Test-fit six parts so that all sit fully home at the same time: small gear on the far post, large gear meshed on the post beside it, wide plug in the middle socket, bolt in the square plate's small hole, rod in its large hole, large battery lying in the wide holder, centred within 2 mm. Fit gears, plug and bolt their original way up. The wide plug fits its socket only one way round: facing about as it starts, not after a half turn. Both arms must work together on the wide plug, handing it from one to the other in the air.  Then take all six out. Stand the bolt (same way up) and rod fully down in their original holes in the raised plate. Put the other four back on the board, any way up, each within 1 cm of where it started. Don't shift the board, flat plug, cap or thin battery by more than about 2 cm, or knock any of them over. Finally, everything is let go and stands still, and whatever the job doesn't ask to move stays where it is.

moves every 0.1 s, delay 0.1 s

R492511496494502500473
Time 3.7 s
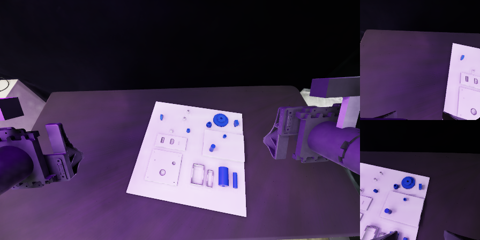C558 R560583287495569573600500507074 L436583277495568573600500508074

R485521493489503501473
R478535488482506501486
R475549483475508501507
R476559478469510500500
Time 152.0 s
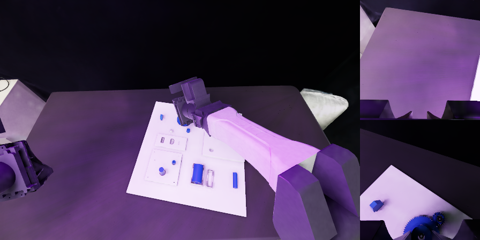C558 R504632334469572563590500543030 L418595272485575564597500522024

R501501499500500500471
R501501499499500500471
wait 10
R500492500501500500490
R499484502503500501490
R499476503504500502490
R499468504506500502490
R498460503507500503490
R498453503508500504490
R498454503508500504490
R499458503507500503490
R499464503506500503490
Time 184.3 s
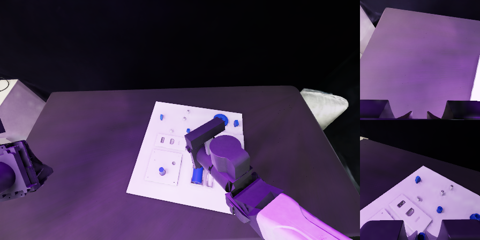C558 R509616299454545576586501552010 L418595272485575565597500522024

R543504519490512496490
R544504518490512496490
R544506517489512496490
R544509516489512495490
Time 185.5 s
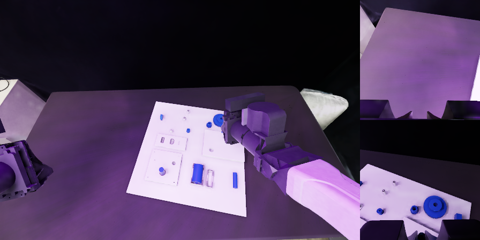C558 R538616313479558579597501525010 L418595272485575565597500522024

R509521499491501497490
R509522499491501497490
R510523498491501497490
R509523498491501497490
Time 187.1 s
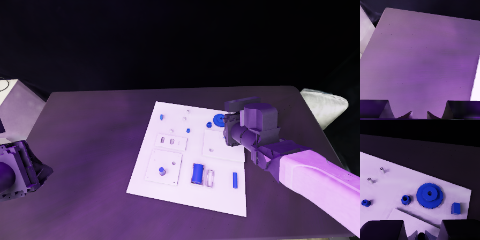C558 R542625313483567572598501522010 L418595272485575565597500522024

hold
hold
R500503501
R500506500
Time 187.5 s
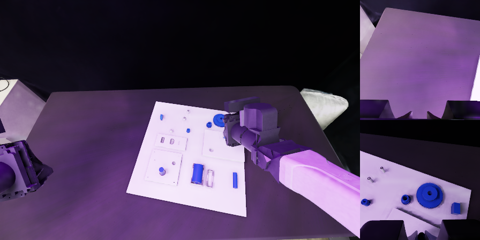C558 R542625313483567572597500523010 L418595272485575565597500522024

R500505500
R499506500
R499508500501500500490
R499508500
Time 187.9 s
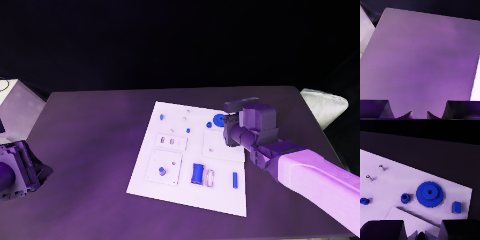C558 R542627312483568571597500523010 L418595272485575565597500522024

R499506501
R499504500
R499504500
R499504500
R499504501
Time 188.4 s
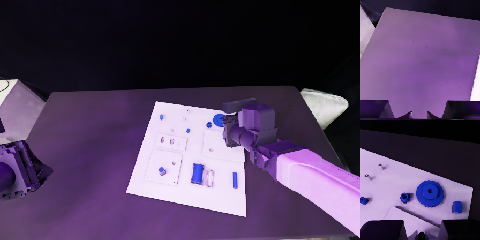C558 R542627313483568571597500523010 L418595272485575565597500522024

R499504501
R499504501
R499504500
R499504500
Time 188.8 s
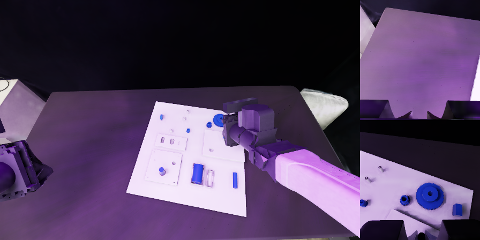C558 R542628314483567573597500523010 L418595272485575565597500522024

R499504500
R499503499
R499502499
hold
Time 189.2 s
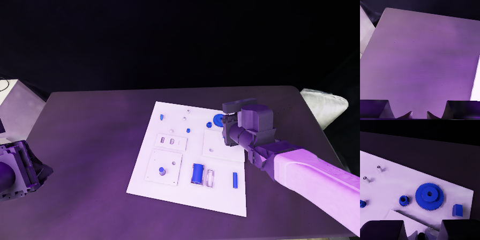C558 R542628314483567573597500522010 L418595272485575565597500522024

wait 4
R499501497503499501490
R500500495507499502490
R501500493510499503490
R501500491511499503490
R500500491511499503490
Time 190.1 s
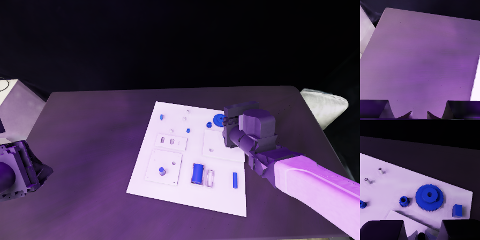C558 R542628314482561577597500522010 L418595272485575565597500522024

R500500492510499503490
R500500492507499502490
R500499493503499502490
R500500494
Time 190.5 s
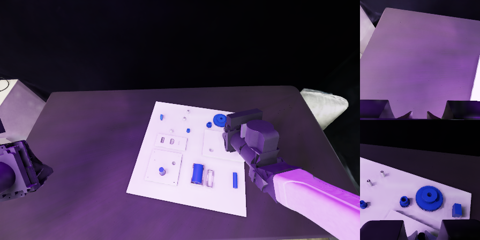C558 R542629313481552583597500522010 L418595272485575565597500522024

R500501494
R500502494
R500503494
R500504495
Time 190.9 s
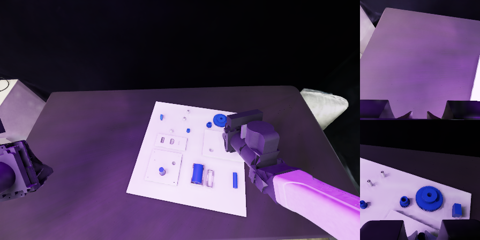C558 R542629313481552584597500522010 L418595272485575565597500522024

R500505495
R500506495
R500507496
R500507496
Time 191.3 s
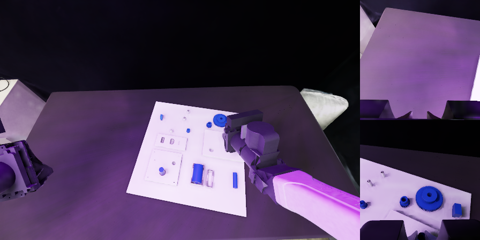C558 R542629313481551584597500522010 L418595272485575565597500522024

R500506497
R500504497
R500503496
R500503496
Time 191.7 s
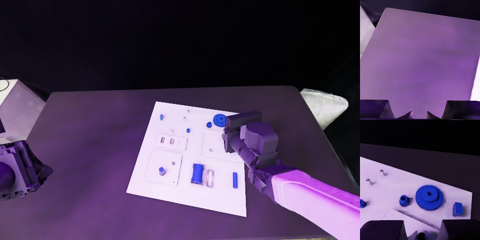C558 R542630313481552583597500522010 L418595272485575565597500522024

R500503496
R500503497
R500503497
R500502497
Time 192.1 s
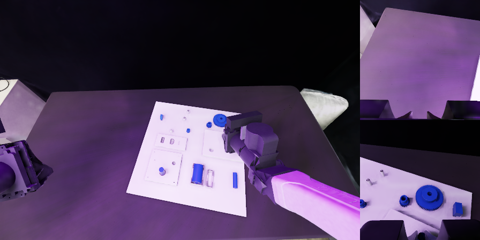C558 R542630313481551584597500523010 L418595272485575565597500522024

R500503497
R499502497
R500502497
R500502497
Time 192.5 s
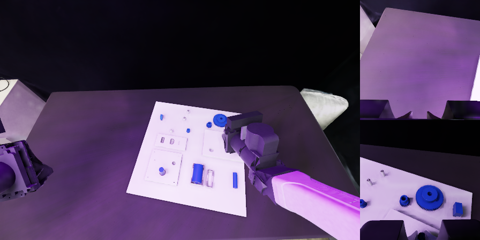C558 R542630313480551584597500523010 L418595272485575565597500522024

R500502497
R500502497
R500498497500500500490
R500494497
R500494497500500500516
R500494497500500500516
R500494498500500500515
R500491501
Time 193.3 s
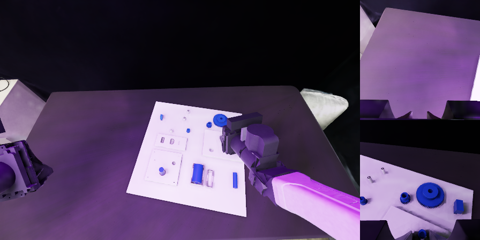C558 R542631312480552583597500523027 L418595272485575565597500522024

R500491502
R499490502
R499491502
R499491503
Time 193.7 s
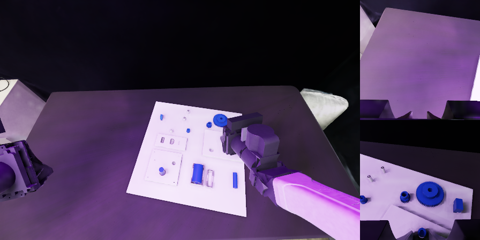C558 R542631311480553583597500523026 L418595272485575565597500522024

R499481505505501501500
R499473505506501501500
R500468505507501501500
R500469505507501501500
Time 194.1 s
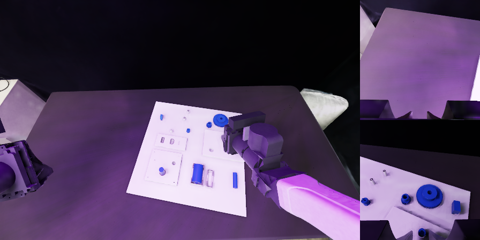C558 R542627311480550584597500523026 L418595272485575565597500522024

R497469504508500501500
R493468502509498501500
R477467492507493500508
R461468481505489499508
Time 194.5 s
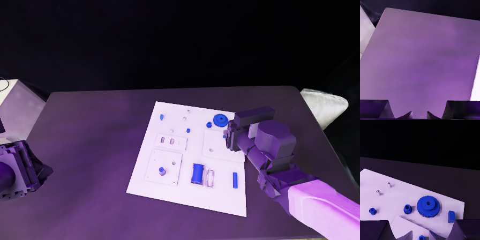C558 R541617311478543587597500524027 L418595272485575565597500522024

R447481468498484496505
R443494461493482494500
R444504459488482491500
R444505460487482490500
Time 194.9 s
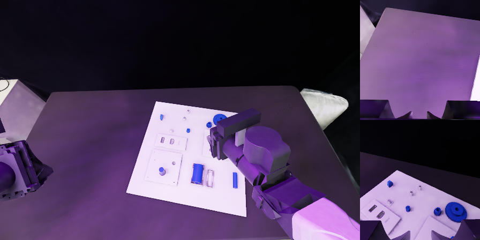C558 R523611301463545581591500542033 L418595272485575565597500522024

R444498463489482490500
R444495464490483491500
R447498465490484490500
R448504466489484490500
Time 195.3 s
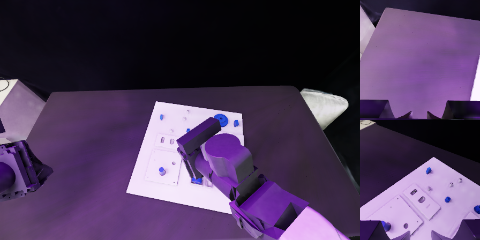C558 R503610287449557565579500562033 L418595272485575565597500522024

R461519473488488488500
R473530479488492488500
R487539487489497488500
R493541493490499489500
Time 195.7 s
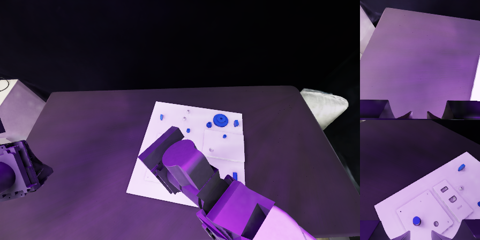C558 R490613277446568550569501573033 L418595272485575565597500522024

R494527499494501493500
R493512504498501497500
R491500508
R490496509502502501500
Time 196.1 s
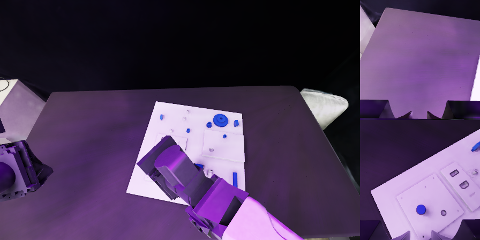C558 R491623273452577543568501574033 L418595272485575565597500522024

R489496509502502501500
R490497509502502501500
R492499508
R497502505
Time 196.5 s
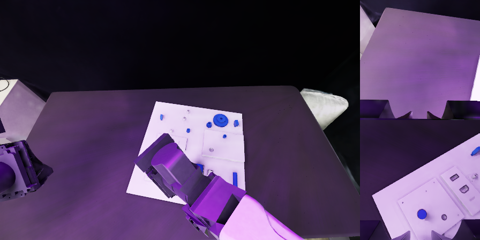C558 R489621275452576544568501573033 L418595272485575565597500522024

R498502504
R498499503
R497497503
R497497503
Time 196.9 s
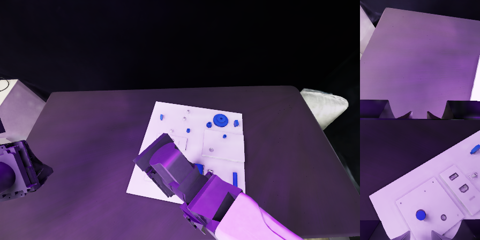C558 R489623275453577544569500572033 L418595272485575565597500522024

R497497502
R498499501
R499499501
R499499501
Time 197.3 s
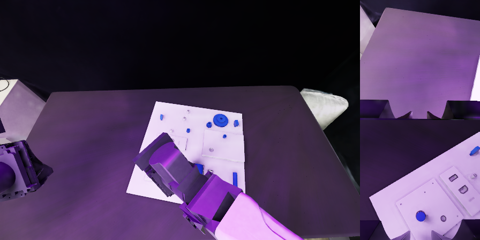C558 R489622275453576544569500572033 L418595272485575565597500522024

hold
hold
hold
hold
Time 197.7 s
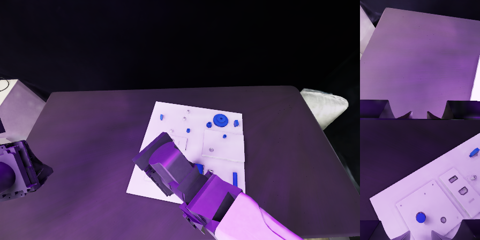C558 R489622276452576545569500572033 L418595272485575565597500522024

R495505505501499501500
R491509510
R488512513501500502500
R491507510
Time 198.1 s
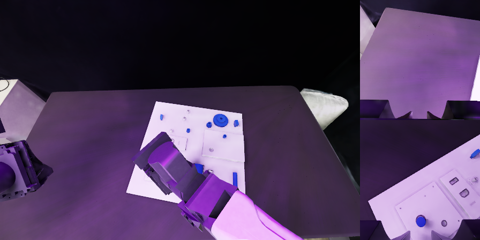C558 R487624277452575545569500572033 L418595272485575565597500522024

R492503510
R491500510502500502500
R491502510
R493504508
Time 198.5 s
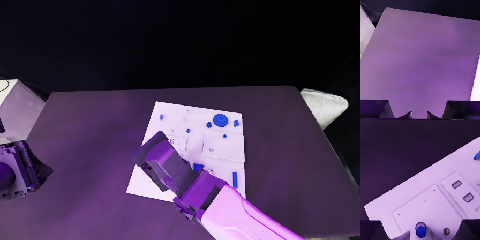C558 R485626279452575546569500572033 L418595272485575565597500522024

R497506506
R499506504
R499507503499500499500
R500506502
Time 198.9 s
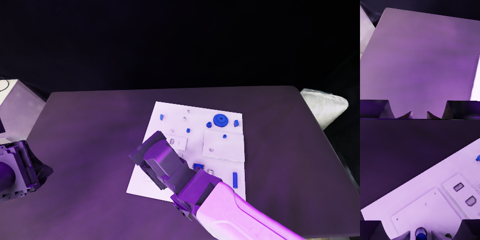C558 R484628281451574546569500572033 L418595272485575565597500522024

R501506501
R502503501
R501501502
R501500502
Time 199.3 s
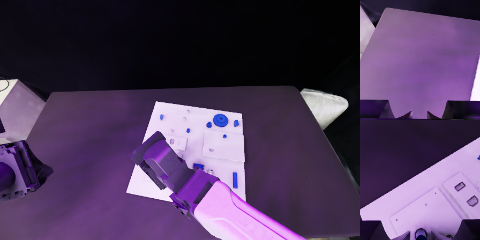C558 R484629281452575545569500572033 L418595272485575565597500522024

R501500501
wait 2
R501502499
R501502499
R501501499
R501501499
hold
R501501498
R502501498
R502501498499500500467
